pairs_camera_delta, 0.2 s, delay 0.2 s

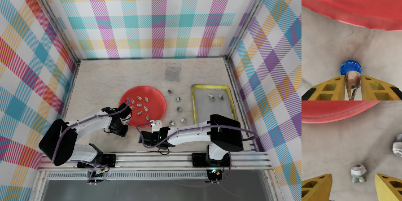R 23 211 916, -13 13 98, 99 -7 14, 50. L -170 186 953, 4 48 88, 91 34 -23, 17. Camera 946, -2 -50 -86

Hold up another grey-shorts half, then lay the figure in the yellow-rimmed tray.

R: position x=+2 y=-1 z=+5 rotation rx=+2.3 ry=+1.7 rz=-0.9 grip=+1 | L: position x=+2 y=-6 z=+1 rotation rx=+1.9 ry=+1.6 rz=+0.0 grip=-17
